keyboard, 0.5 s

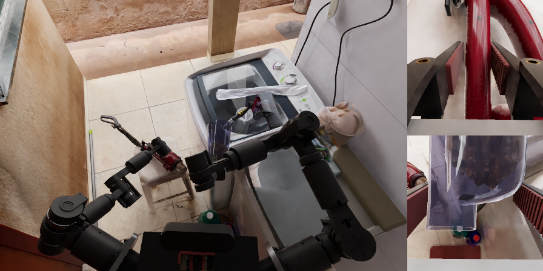R 56 921 491, 15 78 61, 99 -14 -7, 82. L -346 1396 818, -25 91 32, 68 -7 73, 30. Camera 1014, 0 82 57, 100 0 0

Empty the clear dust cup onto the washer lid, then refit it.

R> d29 r2 w2 e20 j1 x41 L> x30
